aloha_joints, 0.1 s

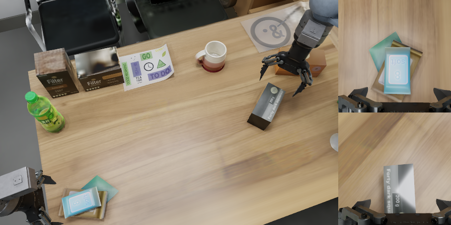R joints -123 -34 73 73 32 37 -79, 452 -391 132, -20 24 -95, 76 65 0, 103. L joints 99 3 -64 -122 -20 33 73, 312 286 121, 1 -25 -97, -100 -3 0, 103. Camera 119 51 899, 41 -13 -90, -30 -96 0
[1.730, 0.045, -1.113, -2.125, -0.341, 0.576, 1.265, 1.00, -2.147, -0.588, 1.269, 1.273, 0.552, 0.653, -1.379, 1.00]

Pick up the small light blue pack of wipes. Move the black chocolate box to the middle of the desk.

[1.730, 0.045, -1.113, -2.125, -0.341, 0.576, 1.265, 1.00, -2.150, -0.607, 1.260, 1.267, 0.540, 0.669, -1.375, 1.00]
